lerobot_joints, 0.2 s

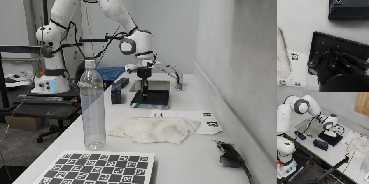R joints 6 29 -20 -123 19 150 -38, 546 -144 30, -1 -1 -100, -18 98 -1, 18. Camera 635 -1264 387, -10 95 -28, 99 11 -1
{"j1.pos": 6.3, "j2.pos": 28.6, "j3.pos": -19.8, "j4.pos": -123.1, "j5.pos": 18.7, "j6.pos": 150.1, "j7.pos": -37.8, "grip.pos": 20}

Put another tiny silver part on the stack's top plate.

{"j1.pos": 4.9, "j2.pos": 29.7, "j3.pos": -19.0, "j4.pos": -122.4, "j5.pos": 19.7, "j6.pos": 150.4, "j7.pos": -39.2, "grip.pos": 20}
